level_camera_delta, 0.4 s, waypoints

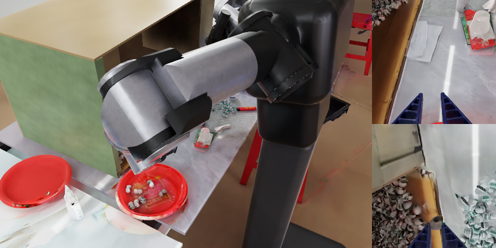R 66 658 1122, -28 94 18, 77 33 -55, 13. L -70 642 731, 16 61 78, 95 13 -30, 21. Camera 747, 0 62 79, 100 0 0

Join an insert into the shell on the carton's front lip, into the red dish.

R506494500503489500487 L505495525502493500499
